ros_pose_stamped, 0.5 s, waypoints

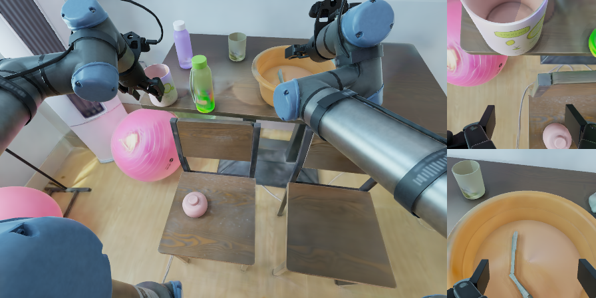R 726 -193 539, 76 10 -64, 13 -99 0, 87. L 596 299 462, 31 -2 -95, -6 -100 0, 71. Camera 74 -9 923, 58 8 -81, 9 -100 -4
right_pose: {position: {x: 0.7257, y: -0.1928, z: 0.5391}, orientation: {x: -0.905, y: -0.057, z: -0.421, w: 0.028}}
right_gripper: {position: 0.0871}
left_pose: {position: {x: 0.5956, y: 0.2992, z: 0.4619}, orientation: {x: 0.987, y: -0.031, z: 0.159, w: 0.006}}
left_gripper: {position: 0.0709}

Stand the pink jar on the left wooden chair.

right_pose: {position: {x: 0.7259, y: -0.1929, z: 0.5390}, orientation: {x: -0.905, y: -0.057, z: -0.422, w: 0.028}}
right_gripper: {position: 0.0876}
left_pose: {position: {x: 0.6797, y: 0.3593, z: 0.5509}, orientation: {x: 0.988, y: 0.009, z: 0.155, w: -0.005}}
left_gripper: {position: 0.0705}
